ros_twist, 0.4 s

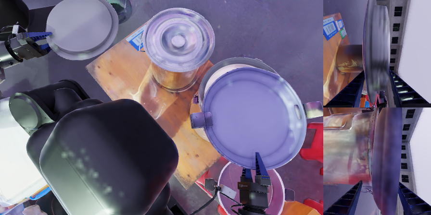R 333 -288 359, 71 68 -18, 13 13 98, 69. L 90 565 343, 97 -24 -3, 3 0 100, 51. Camera 130 -58 958, 15 17 -97, 74 -67 0

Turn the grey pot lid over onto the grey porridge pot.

right_twist: {linear: {x: 0.044, y: 0.044, z: 0.001}, angular: {x: -0.05, y: 0.06, z: 0.00}}
right_gripper: {position: 0.055}
left_twist: {linear: {x: 0.000, y: 0.000, z: 0.000}, angular: {x: 0.00, y: 0.00, z: 0.00}}
left_gripper: {position: 0.008}
